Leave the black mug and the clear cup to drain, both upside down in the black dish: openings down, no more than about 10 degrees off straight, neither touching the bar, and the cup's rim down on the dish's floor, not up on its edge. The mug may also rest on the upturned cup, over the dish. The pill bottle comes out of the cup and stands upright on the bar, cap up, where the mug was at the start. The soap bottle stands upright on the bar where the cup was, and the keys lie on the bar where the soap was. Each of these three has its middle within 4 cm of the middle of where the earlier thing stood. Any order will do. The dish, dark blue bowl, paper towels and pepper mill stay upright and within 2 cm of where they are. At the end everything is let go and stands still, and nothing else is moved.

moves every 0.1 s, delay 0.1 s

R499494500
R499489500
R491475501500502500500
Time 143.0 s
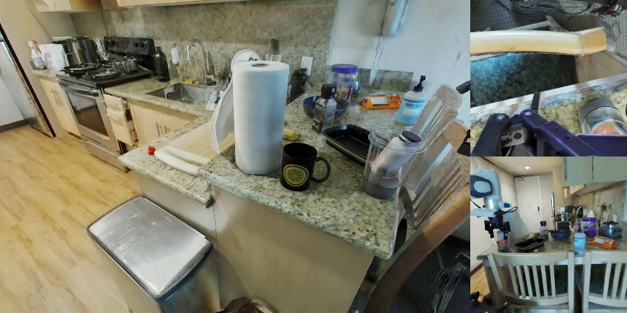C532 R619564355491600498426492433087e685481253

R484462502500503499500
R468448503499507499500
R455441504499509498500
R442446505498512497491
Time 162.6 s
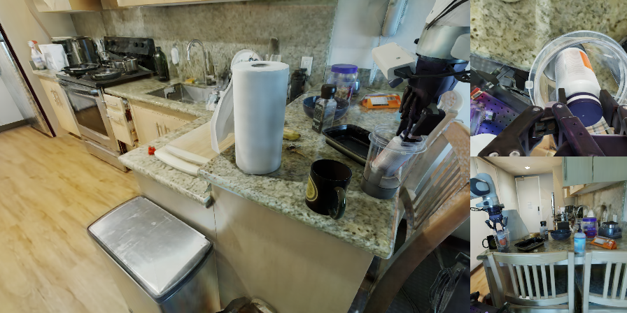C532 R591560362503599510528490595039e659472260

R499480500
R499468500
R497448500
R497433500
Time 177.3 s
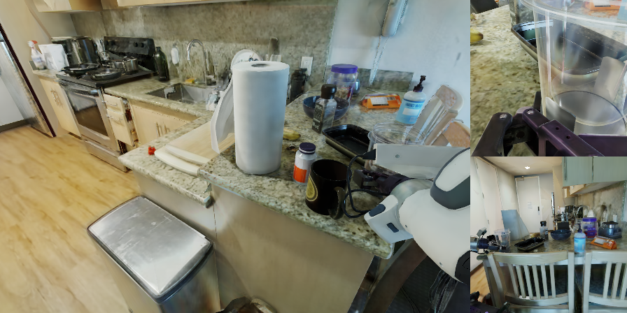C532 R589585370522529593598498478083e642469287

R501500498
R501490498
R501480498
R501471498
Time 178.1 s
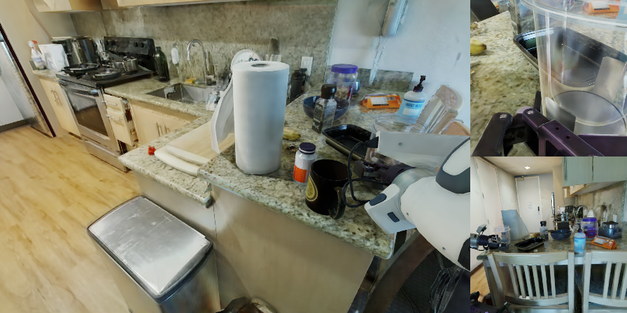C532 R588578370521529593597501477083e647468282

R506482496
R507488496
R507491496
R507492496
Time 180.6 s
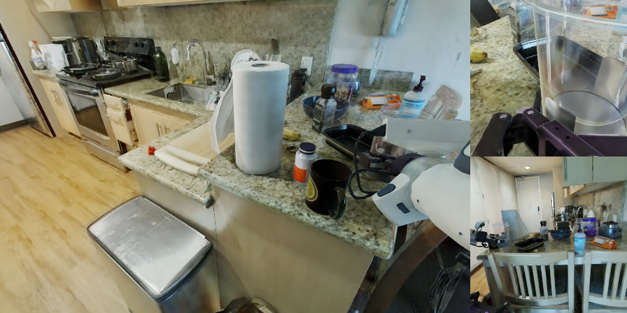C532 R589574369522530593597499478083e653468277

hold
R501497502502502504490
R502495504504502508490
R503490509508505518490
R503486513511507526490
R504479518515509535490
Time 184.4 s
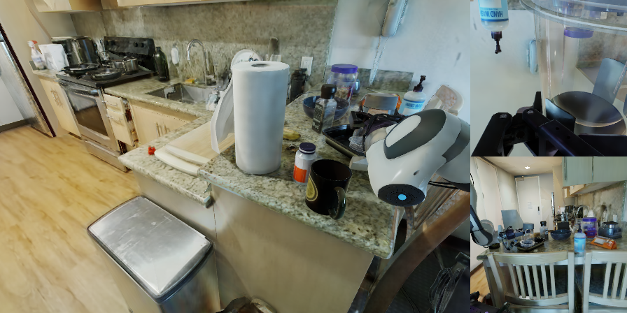C532 R602560412533488594406500533083e636472305

R495495498503498499490
R495496497502498499490
R495497497
R496498497
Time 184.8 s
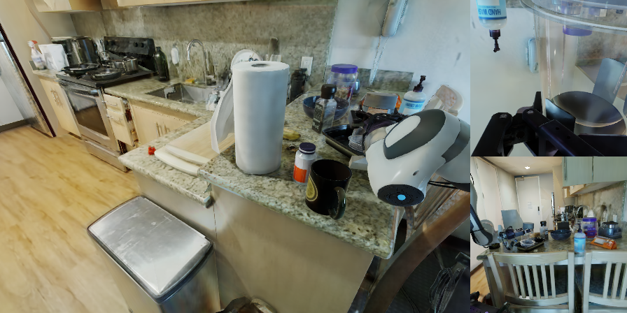C532 R601559412532487594405500532083e636472305

R498498497
R500499498501499500514
hold
R502501499
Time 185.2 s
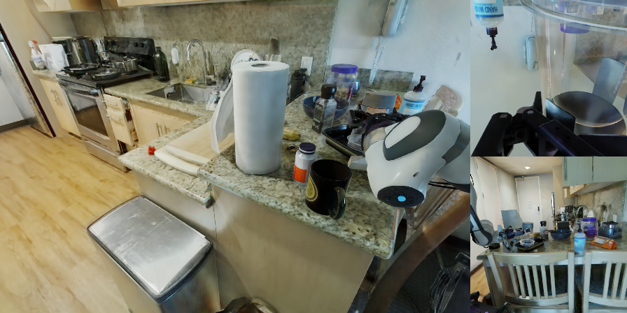C532 R600558412531486594405500531087e636472305

R502502499
R502503499
R501502499
hold
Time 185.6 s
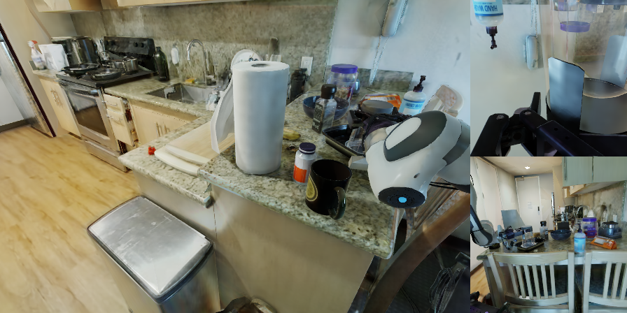C532 R601558412531486594405500531087e636472304

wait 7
R499498498
R499496496
R497489489
R495482483
R492475470499501498500
R491470460498502497500
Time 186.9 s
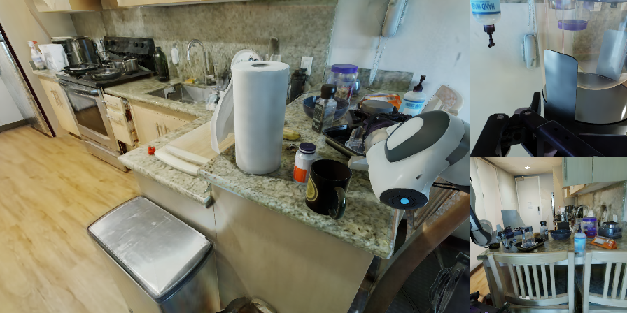C532 R599556409530485594405499530087e637471301

R487471451495502488500
R485473447492502480500
R484479447488503468500
R484485449486504460500
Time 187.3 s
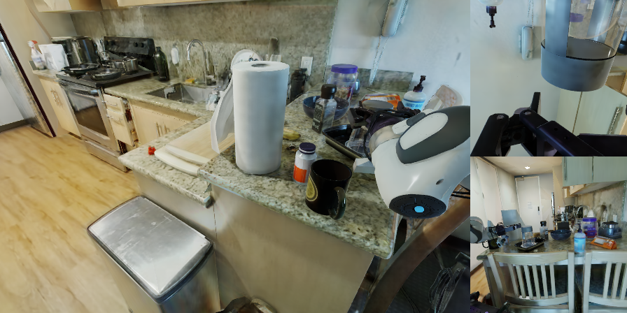C532 R592549396528486595406515530087e641469292

R483489451484504454500
R483492453482504450500
R482494454482504449500
R482495454482504448500
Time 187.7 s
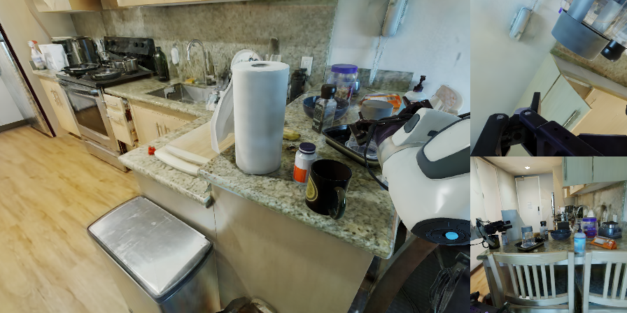C532 R585547382523488597424560526087e645468284

R480499453483503448492
R479502452483502447492
R478507450485500447482
R478511449486499446488
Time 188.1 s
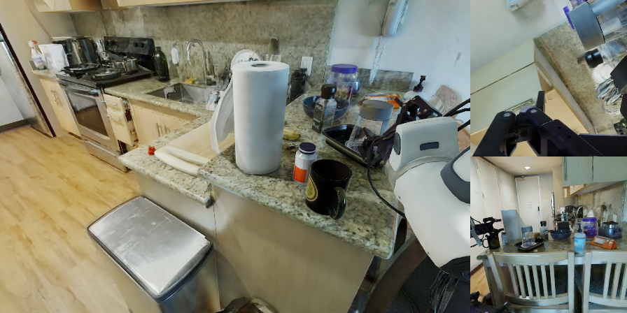C532 R578548367517492598465593514076e647468280

R477513449488499446478
R477515449488498446488
R476518450489499446480
R474520451489499446489
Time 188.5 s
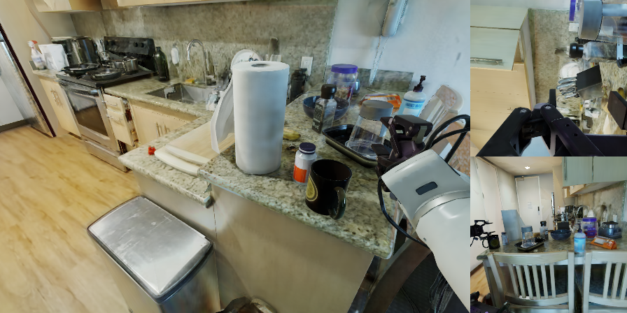C532 R570552352508495600517598504055e647469278

R473523454490500446488
R472526456491500445495
R471530458492500445500
R471532459493500445500
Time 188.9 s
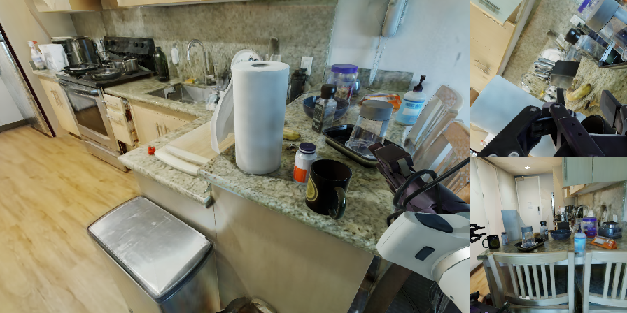C532 R563557339501498600565576501043e641469280

R471534460493500445500
R472534460493500445500
R475533467494501449500
R477530474494501454500
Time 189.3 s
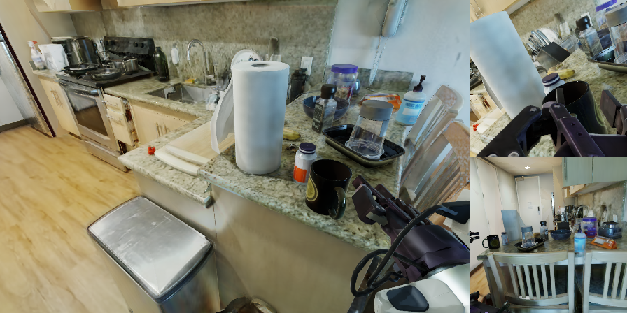C532 R554565328496502600594533503043e630472284

R483525489495502465500
R488520501496503474500
R492513508498503484500
R494507513499503490500
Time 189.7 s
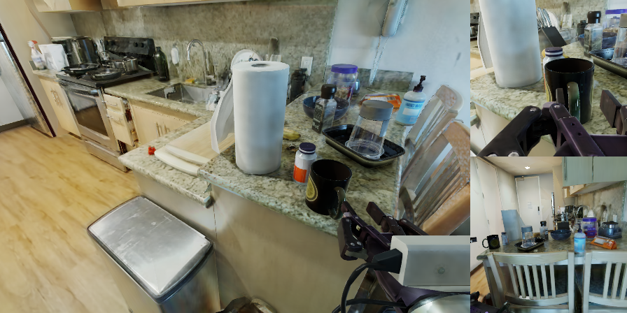C532 R551572325496507600600505503043e623475287

R495504510500503494500
R495502507500502496500
R495501503499502497500
R495500501
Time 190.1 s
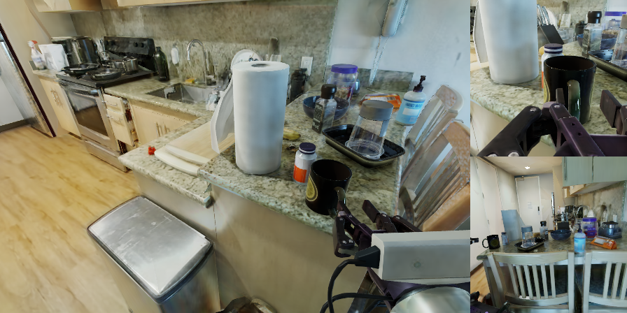C532 R551573328497506600600502503043e621475288

R495500501
R495500501
R496500501
R498501502
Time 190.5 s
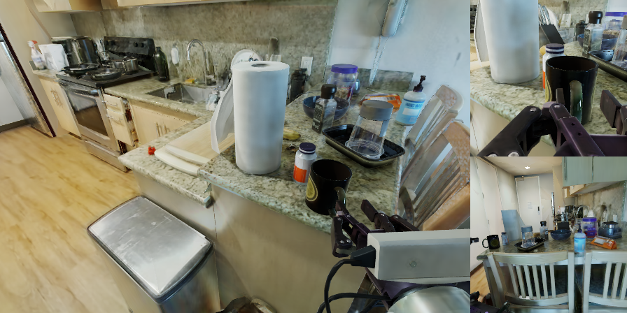C532 R550573328498507600600500502043e621476289

hold
hold
hold
R502500499
